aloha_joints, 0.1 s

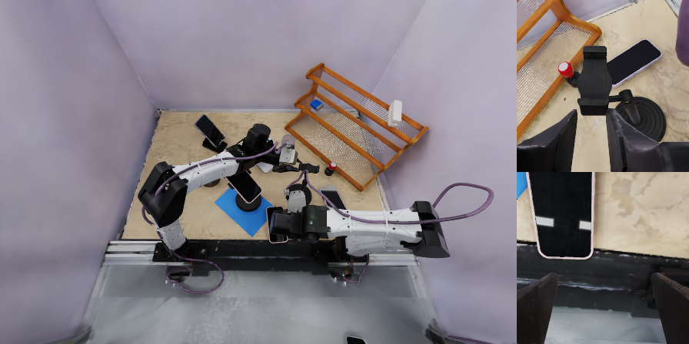R joints 81 70 49 -64 24 72, 66 -121 103, 41 2 -91, 13 -99 4, 89. L joints -45 104 75 6 49 36, 271 -135 216, -13 -96 -26, -93 20 -30, 26. Camera -108 12 855, 48 0 -88, 0 -100 1
[-0.792, 1.812, 1.311, 0.111, 0.864, 0.622, 0.29, 1.422, 1.222, 0.860, -1.118, 0.425, 1.260, 0.99]

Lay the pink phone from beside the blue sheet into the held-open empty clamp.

[-0.792, 1.812, 1.311, 0.111, 0.864, 0.622, 0.00, 1.468, 1.320, 0.910, -1.037, 0.520, 1.320, 1.00]
